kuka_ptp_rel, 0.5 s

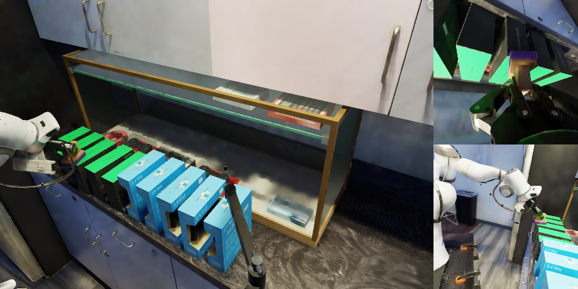R joints 96 69 -87 -134 107 144 -46, 621 57 190, 69 -10 -72, 16 99 1, 23. Camera -252 -552 793, 83 8 -56, 6 -100 -6

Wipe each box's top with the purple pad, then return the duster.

PTP_REL {A1 0.02, A2 -0.59, A3 0.17, A4 -0.05, A5 -0.01, A6 0.53, A7 -0.40}
GRIP(0.0)
